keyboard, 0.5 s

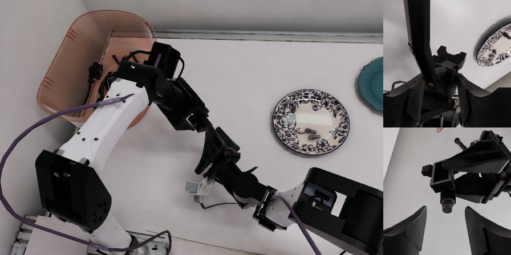R -62 711 310, -57 0 82, -36 -90 -25, 51. L -105 707 352, 26 95 18, 78 -32 54, 43. Camera 876, -15 90 42, 99 16 0

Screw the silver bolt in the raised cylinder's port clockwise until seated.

R> a3 f2 s3 L> x43
